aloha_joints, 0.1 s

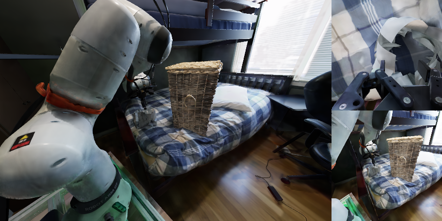R joints -17 42 57 -114 -56 142 -65, 513 396 177, 17 14 -97, -67 -71 -22, 62. Camera 24 -305 550, 65 60 -46, 64 -76 -9
[-0.303, 0.739, 1.001, -1.995, -0.981, 2.470, -1.127, 0.70]

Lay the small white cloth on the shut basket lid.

[-0.225, 0.836, 0.927, -1.919, -1.032, 2.516, -1.108, 0.70]
